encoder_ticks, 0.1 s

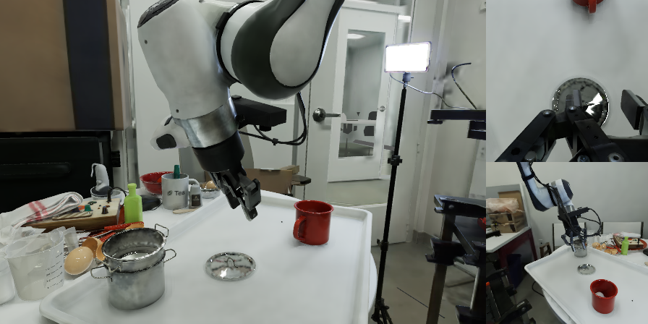R joints 5 36 7 -114 -43 128 -14, 542 18 137, -11 -49 -86, -86 48 -16, 45. Camera 345 485 323, 38 -90 -20, -92 -39 1
2102,2459,2122,753,1555,3507,1889,45

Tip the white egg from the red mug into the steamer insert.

2096,2481,2108,757,1534,3478,1843,45
